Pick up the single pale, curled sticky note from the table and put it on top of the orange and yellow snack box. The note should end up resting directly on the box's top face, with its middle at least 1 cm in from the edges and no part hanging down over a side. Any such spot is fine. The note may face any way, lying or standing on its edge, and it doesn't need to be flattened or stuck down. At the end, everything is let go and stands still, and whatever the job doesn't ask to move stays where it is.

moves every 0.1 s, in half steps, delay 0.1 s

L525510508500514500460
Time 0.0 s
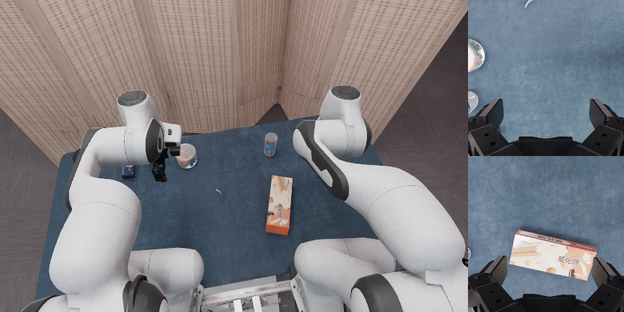C557 R568709376502600498506498400085e572621259 L439706370501600500509500400085e448620252

L551520516500528500460
L592548527500552500460
L625578536498568499473
L637610537496580499488
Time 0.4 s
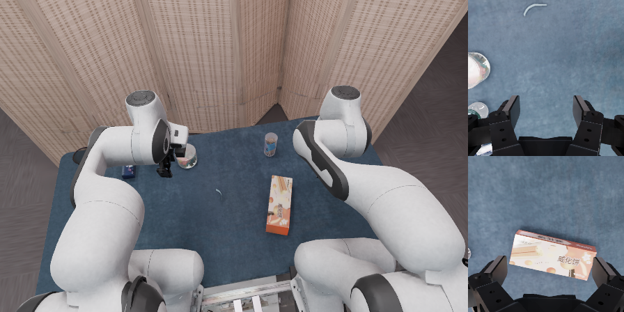C557 R568709376502600498506498400085e572621259 L443706372500600502498502400053e447620252

L635632537494584500500
L621648534494584500500
L609658533492584499500
L594666528492584499500
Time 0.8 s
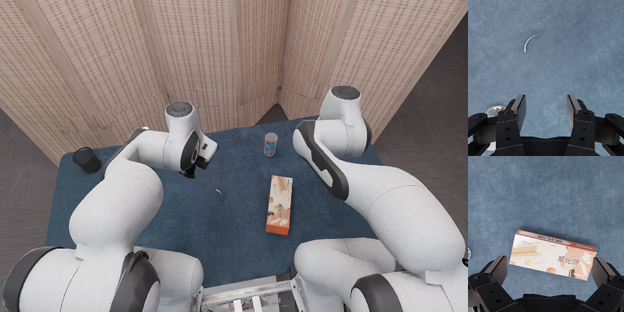C557 R568709376502600498506498400085e572621259 L464723378500600503452503412041e444615267

L584670525492584499500
L571676521494584500500
L560682517493584502500
L544674512495572503500
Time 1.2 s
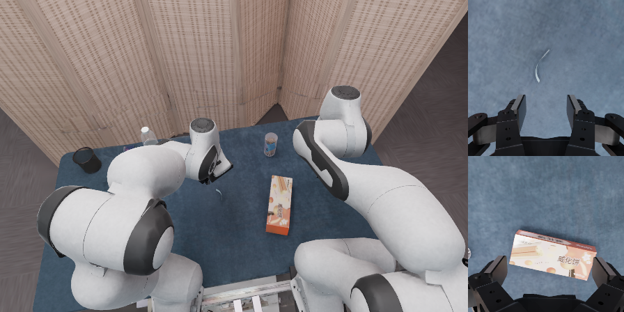C557 R568709376502600498506498400085e572621259 L476746382501600502420502441041e448613290

L531664508495558503500
L520632509495536503500
L513604511497520503500
L509564511497512501500
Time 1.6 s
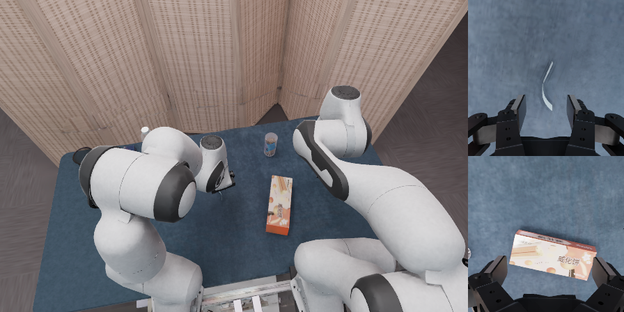C557 R568709376502600498506498400085e572621259 L480768382501600501407501464041e454617312

L507534511499508502500
L506516508499506502500
L505508506
L503506503
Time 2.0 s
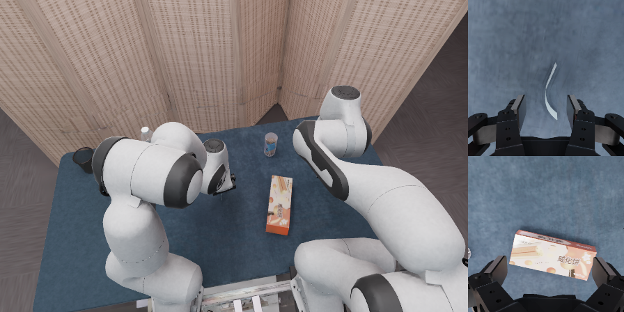C557 R568709376502600498506498400085e572621259 L481773383501600500406501466041e456620319

L502508501
L502508501
L502508501
L500508500
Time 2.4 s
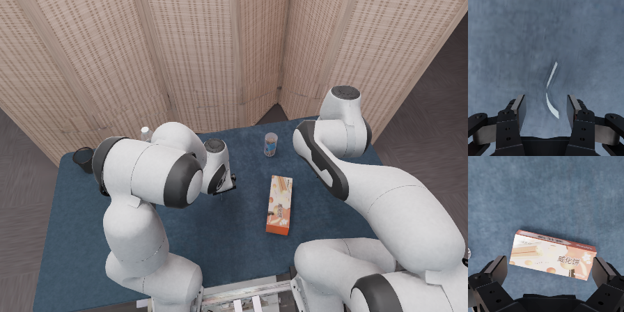C557 R568709376502600498506498400085e572621259 L481773383500600500405501467041e457620319

L499506502
L499504502
hold
hold
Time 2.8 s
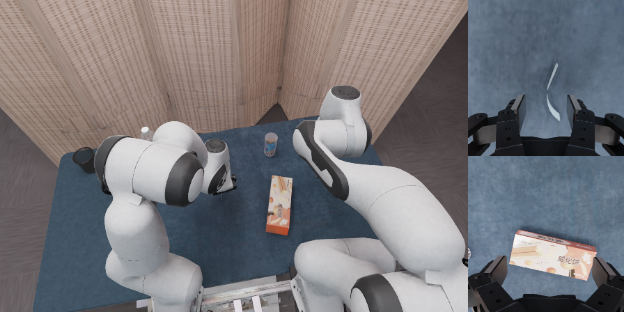C557 R568709376502600498506498400085e572621259 L482774383500600500405500468041e457620320

hold
hold
hold
L499510496
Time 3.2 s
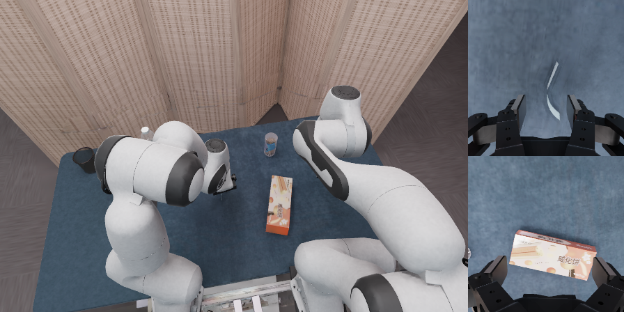C557 R568709376502600498506498400085e572621259 L482774384500600500405500468041e457621320

L500522494500502500500
L498528493
L500534494
L499526496
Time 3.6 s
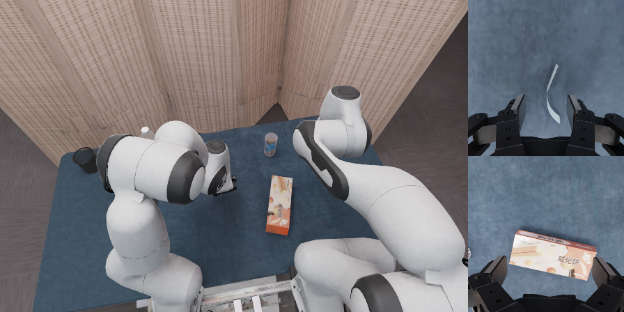C557 R568709376502600498506498400085e572621259 L481776383500600500405500468041e458621322

L501516498
L500508500
hold
hold
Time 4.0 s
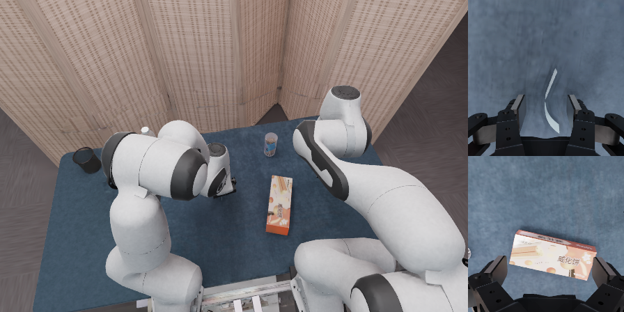C557 R568709376502600498506498400085e572621259 L481779382500600499405500469041e458623324

hold
L500502500500500500460
L500502500500500500460
L500502500500500500460
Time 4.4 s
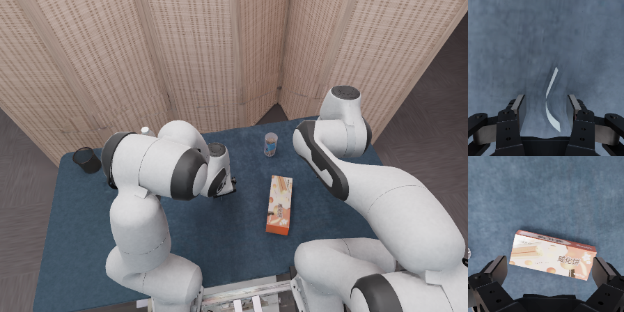C557 R568709376502600498506498400085e572621259 L481779383500600500405500469041e458623324

L500502500500500500474
L501502498500500500490
hold
L503480499
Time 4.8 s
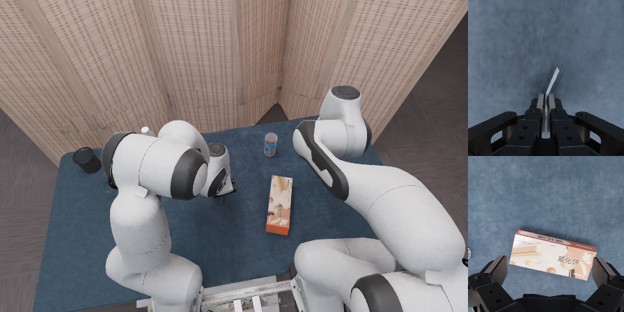C557 R568709376502600498506498400085e572621259 L481779383500600500405500469002e458622324

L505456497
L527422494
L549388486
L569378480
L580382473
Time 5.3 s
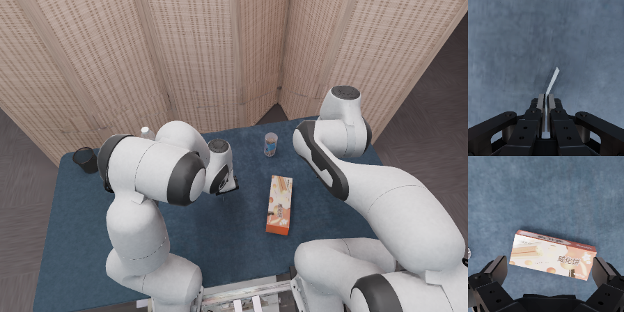C557 R568709376502600498506498400085e572621259 L485772384499600500405500469002e458620319

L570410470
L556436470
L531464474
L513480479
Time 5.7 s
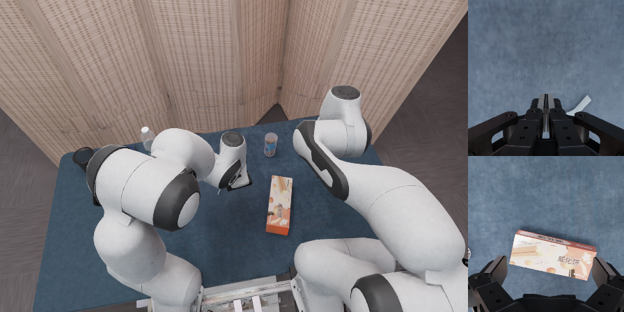C557 R568709376502600498506498400085e572621259 L496760382499600502405500470001e457616309

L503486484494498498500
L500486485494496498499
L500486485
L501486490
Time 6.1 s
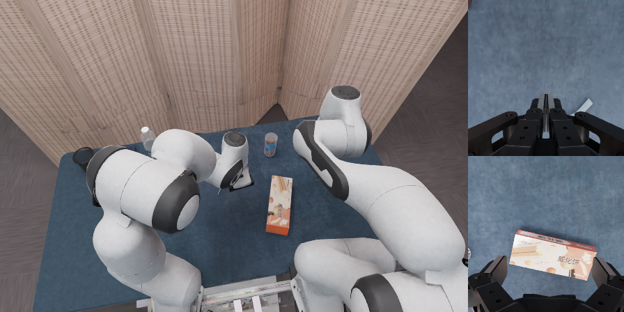C557 R568709376502600498506498400085e572621259 L497760381499600501405499468001e457616308

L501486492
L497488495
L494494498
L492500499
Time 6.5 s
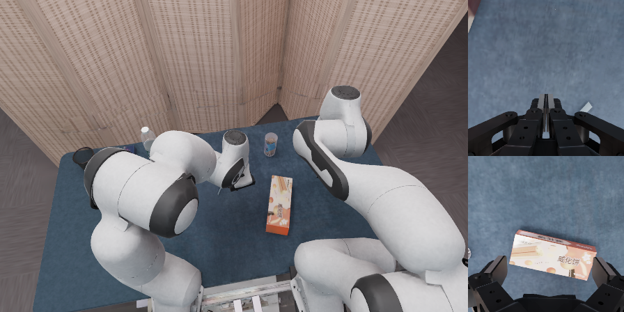C557 R568709376502600498506498400085e572621259 L498758380500600500405500468001e456616306

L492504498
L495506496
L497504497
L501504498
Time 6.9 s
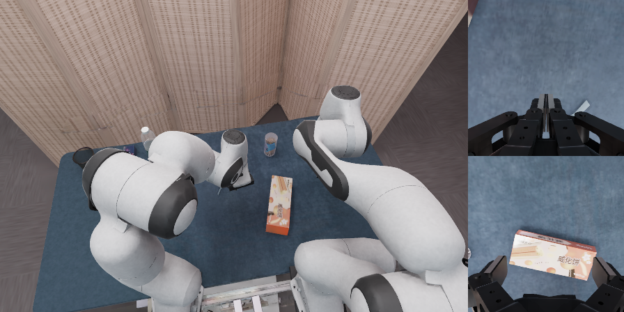C557 R568709376502600498506498400085e572621259 L497758380500600499405499468001e456615306

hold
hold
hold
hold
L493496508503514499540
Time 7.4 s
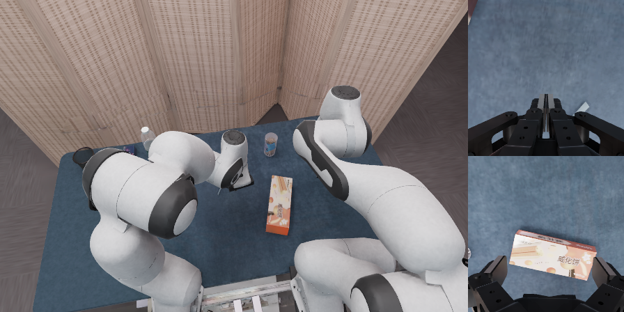C557 R568709376502600498506498400085e572621259 L497758379500600499405499468001e456615306

L485492514503526499540
L471498524500546500540
L458502533500560500528
L452512539500570500515
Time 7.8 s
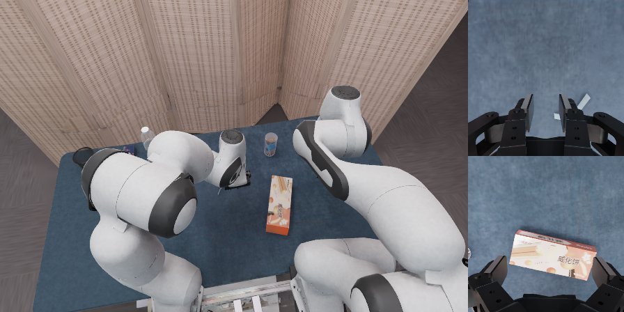C557 R568709376502600498506498400085e572621259 L495758381500600500401500484033e456615306

L450522545500574500500
L456536545500576500500
L463548543500576500500
L470562541497576501500
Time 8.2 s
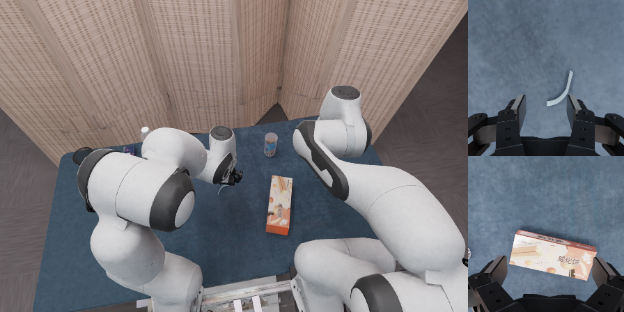C557 R568709376502600498506498400085e572621259 L487759386501600501403500522041e454616308

L473570538497578501500
L482572536497566503500
L487570534499556504500
L495562528499536504500
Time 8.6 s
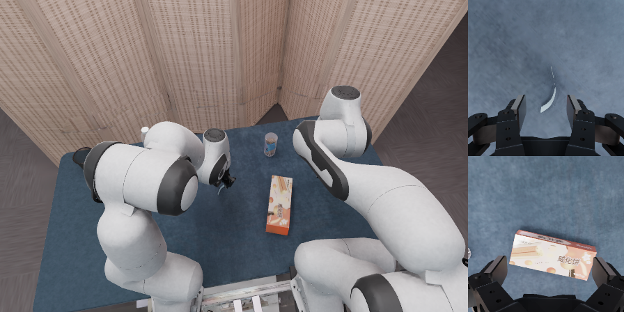C557 R568709376502600498506498400085e572621259 L483766389501600500417501556041e455618315

L501552523499522504500
L502536521499512502500
L502524520499508502500e497518537
L500516519499506502500
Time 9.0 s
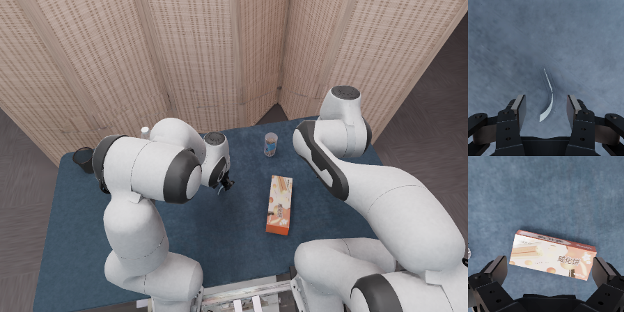C557 R568709376502600498506498400085e572621259 L482771389501600500423501564041e456621321

L500514519
L499514516
L501514515
L502514513
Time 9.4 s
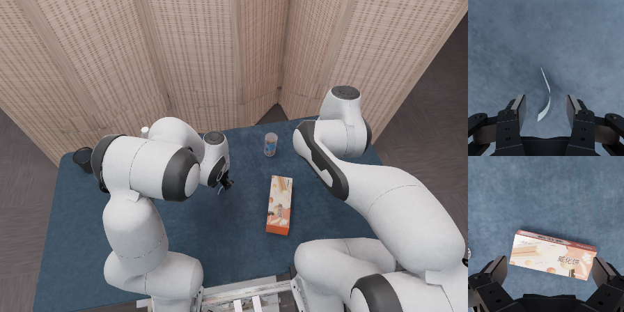C557 R568709376502600498506498400085e572621259 L482772390501600500425501566041e455621322

L503512509
L503508505
hold
hold
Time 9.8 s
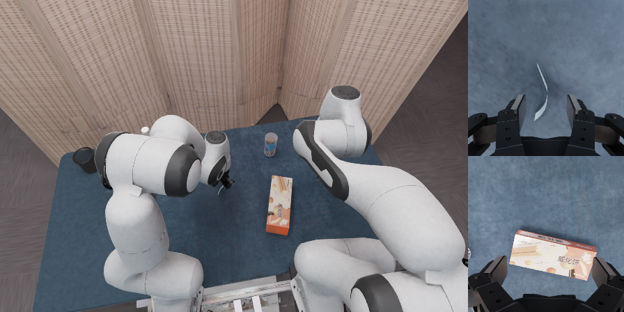C557 R568709376502600498506498400085e572621259 L483774392501600500425501567041e455623325

L499494497
L497494497
L497494497
L497494497
L497494497
L499494496
L499494496
L499494496
L497494497
L497494497
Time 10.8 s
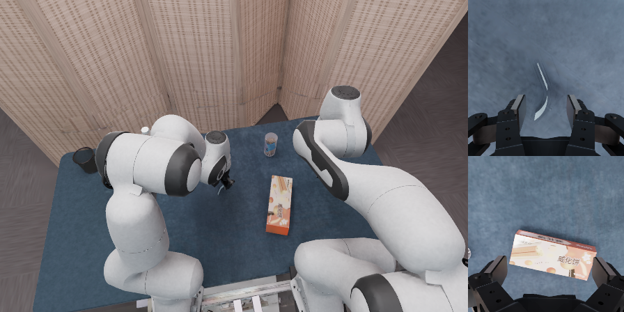C557 R568709376502600498506498400085e572621259 L483774392501600499425501566041e455623325

L497496497
L499498496
L499500496
L499502496
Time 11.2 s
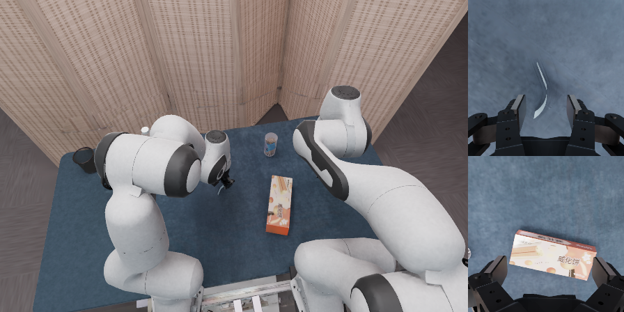C557 R568709376502600498506498400085e572621259 L483773392500600500425501566041e455622325

hold
hold
hold
hold
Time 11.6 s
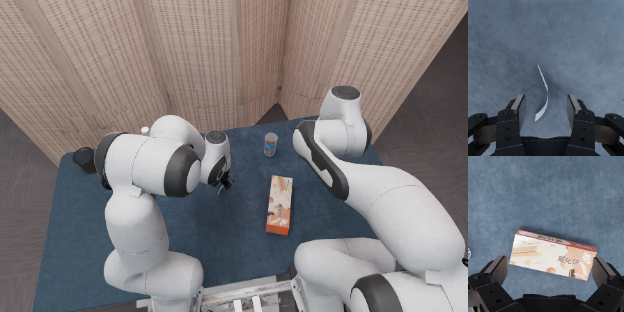C557 R568709376502600498506498400085e572621259 L482774391500600499425501566041e455622325

hold
L500508500
L498516499
L498526499
L499536502
L499540504
L500542506
L500536506e494522540
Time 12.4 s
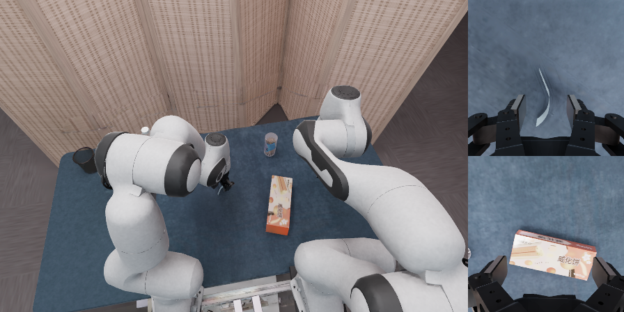C557 R568709376502600498506498400085e572621259 L482775391500600500425500566041e455623325

L501530509e493520534
L503524509
L505520512
L506520513
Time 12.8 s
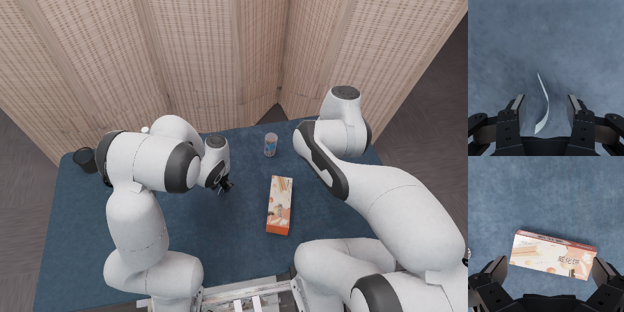C557 R568709376502600498506498400085e572621259 L481777390499600500425500566041e454624327

L507520511
L507520511501500498460
L505518510500500500460
L503512509500500500460
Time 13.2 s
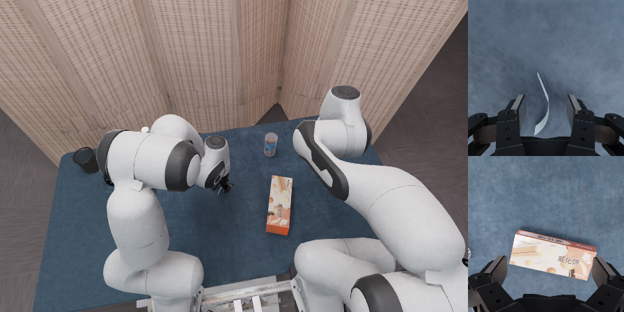C557 R568709376502600498506498400085e572621259 L482779390500600500425500566034e454625329

L502504507500500500474
L499498504500500500490
hold
L497498497
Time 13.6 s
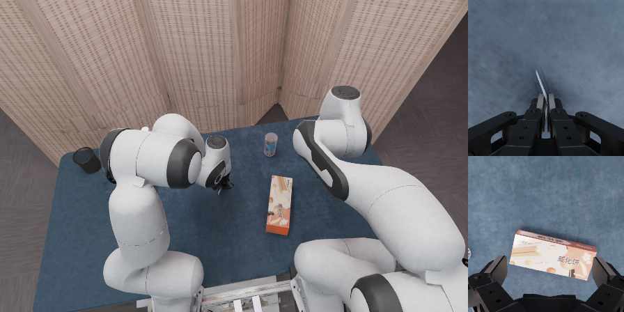C557 R568709376502600498506498400085e572621259 L483780392501600500425500566003e454626331

L497498497
L497498497
L497498497
L497498497
L497498497
L497498497
L499498497
L499498496
L499498496
L499498496
L499498497
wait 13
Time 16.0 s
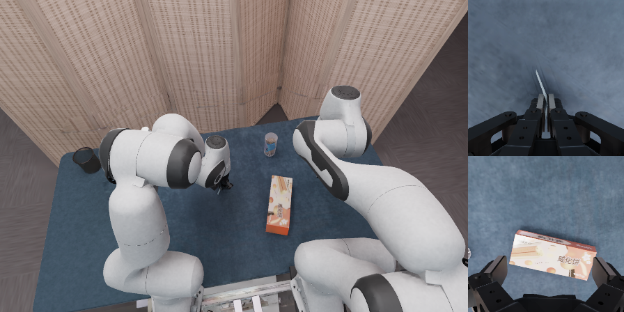C557 R568709376502600498506498400085e572621259 L482780391500600500425500566003e454626330

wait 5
L504482499
L505466497
L516440495
L528418490
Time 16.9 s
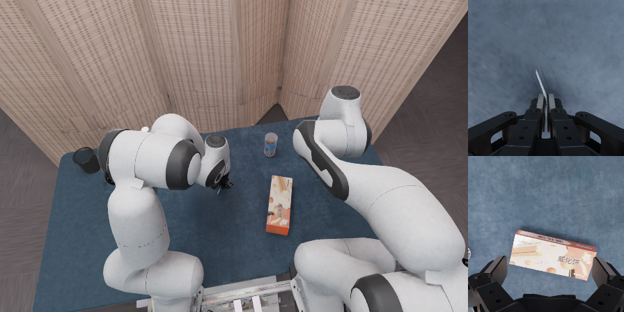C557 R568709376502600498506498400085e572621259 L482779392500600499425501566003e454625329

L545410483
L555412478
L558428475
L559444473
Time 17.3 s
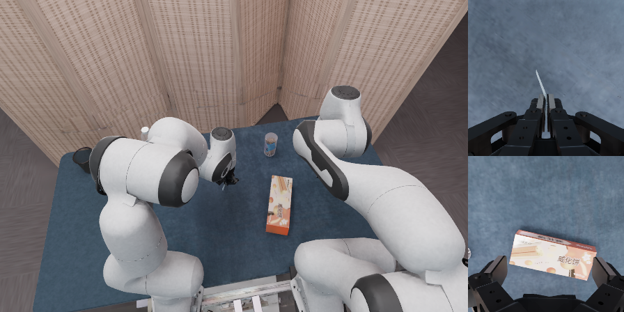C557 R568709376502600498506498400085e572621259 L489766390501600499426501567003e455619318

L552464477
L544478480
L527490488
L514498494
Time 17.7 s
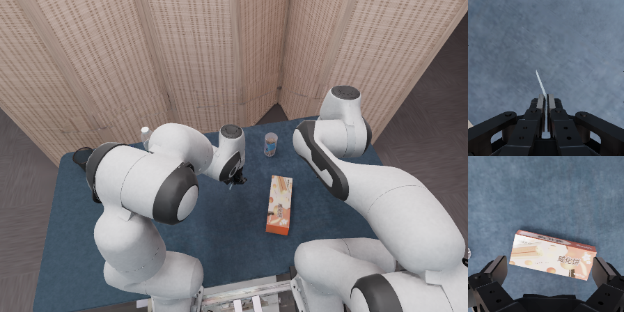C557 R568709376502600498506498400085e572621259 L496759387501600500427500568003e456617311

L507500498
L504500499
L504500501
L504500501
L504500501
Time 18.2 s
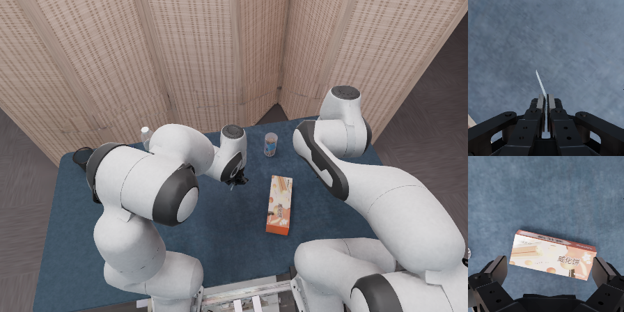C557 R568709376502600498506498400085e572621259 L497759386501600500426501567003e456617311

L504500501
hold
hold
hold
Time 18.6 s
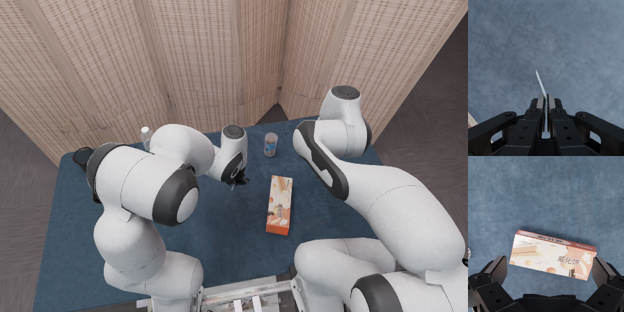C557 R568709376502600498506498400085e572621259 L498759386501600500425501566003e456617311

hold
hold
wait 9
L521500488
L543496478500496500497
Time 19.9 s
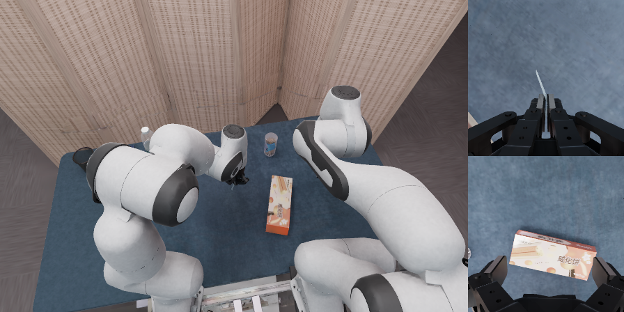C557 R568709376502600498506498400085e572621259 L498759386500600500425501566003e456617311

L579490458500492500497
L607486442500488500497
L627486431500488500497
L633486425502486501497
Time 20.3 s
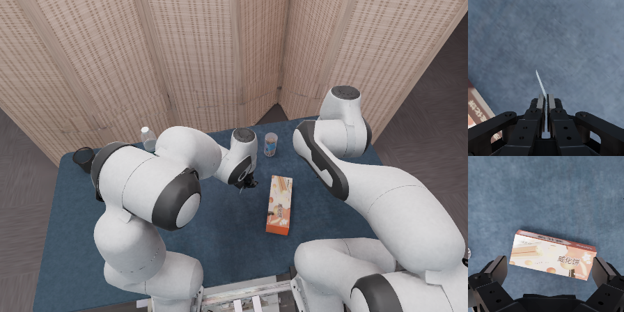C557 R568709376502600498506498400085e572621259 L508758381501600499423501563003e458617310

L631494426501486503497
L627504429499486502497
L614520440498486499497
L604536449498488499497
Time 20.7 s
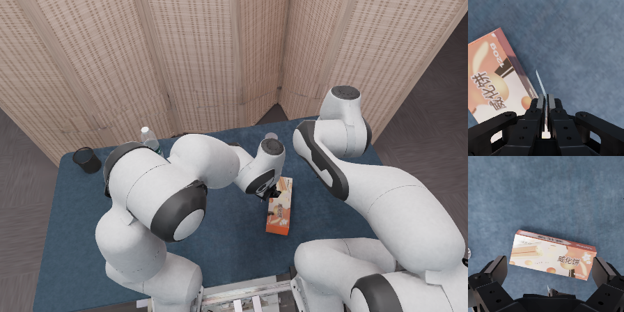C557 R568709376502600498506498400085e572621259 L528755369500600501418499558003e462617308

L579550464496490499497
L560556475496492499497
L542554486497494497497
L529550495
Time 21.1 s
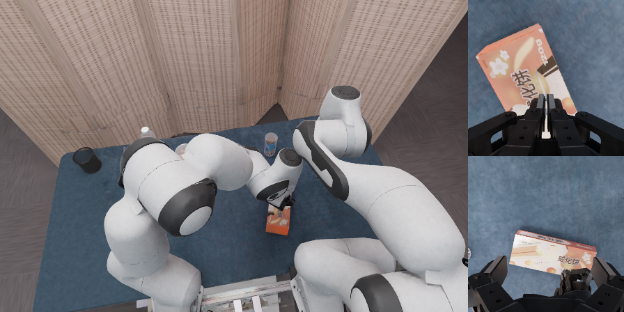C557 R568709376502600498506498400085e572621259 L538759363499600501416498554003e466619312

L519540500
L515532500
L515524500
L515520500
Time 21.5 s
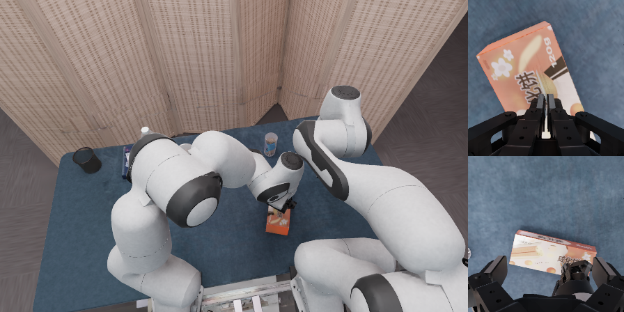C557 R568709376502600498506498400085e572621259 L540764362499600500415499553003e468621316

L513518500
L513516500
L513516500501500498526
L513516500501500498526
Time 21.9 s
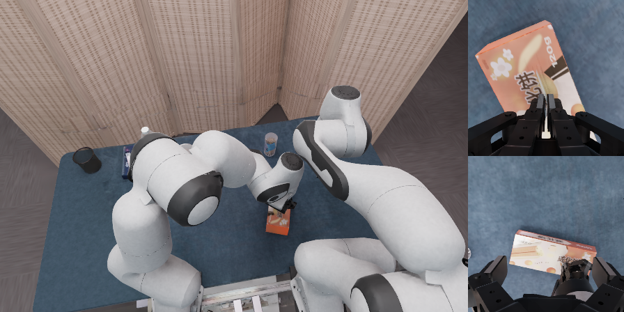C557 R568709376502600498506498400085e572621259 L540764362499600500415499553003e469622317

L513516500499500497526
L511516499499500497514
L509492499499500497540
L504466499501500498540
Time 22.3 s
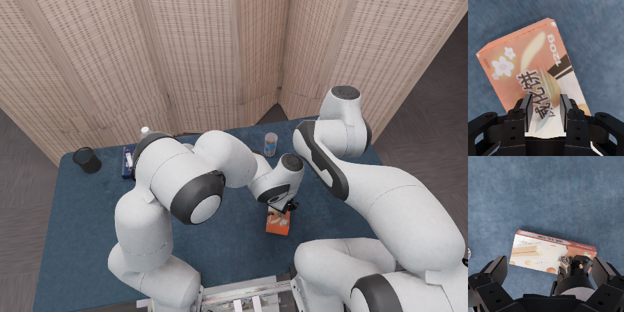C557 R568709376502600498506498400085e572621259 L541766362499600500415500553028e470623318

L502428501500500500540
L499396497500500500540
L492380493499500502531
L484374491500502500518
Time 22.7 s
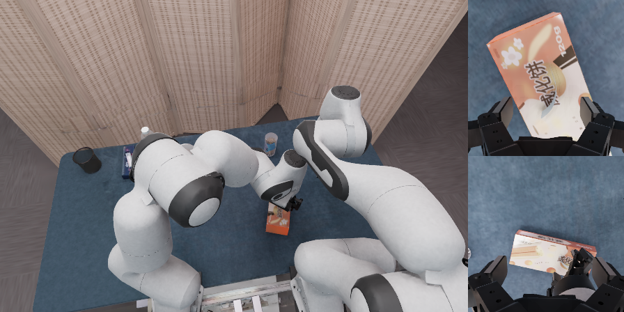C557 R568709376502600498506498400085e572621259 L544760363500600500415500552073e469621315

L478394489500502500505
L476416488
L475448488
L477472486
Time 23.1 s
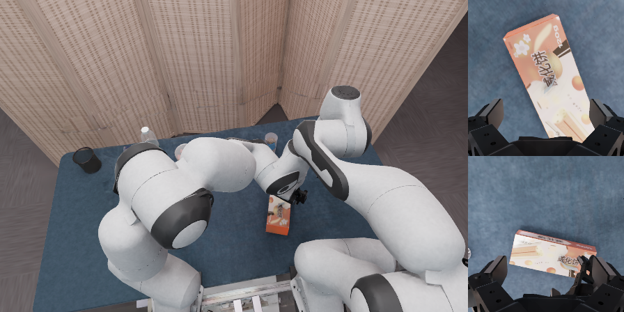C557 R568709376502600498506498400085e572621259 L544746364501600502415500552085e465617306

L478486484
L480490483
L480490483
L480490483
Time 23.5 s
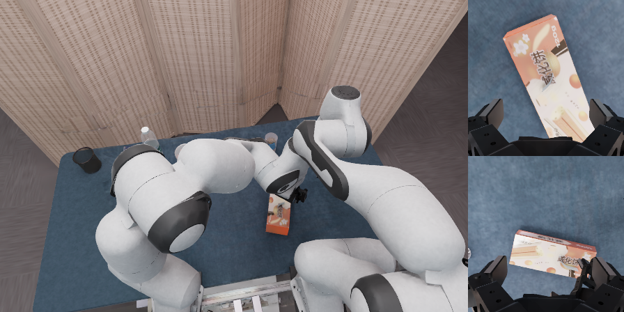C557 R568709376502600498506498400085e572621259 L544745364501600502415500552085e464617304

L481490488
L484490491
L487492494
L495494496
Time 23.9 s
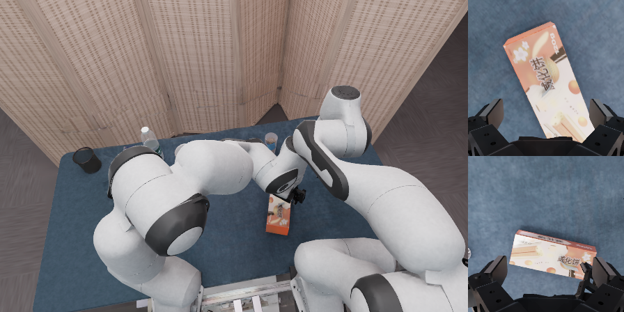C557 R568709376502600498506498400085e572621259 L542744363501600499415501553085e463616303

hold
hold
L504504501
L504504501
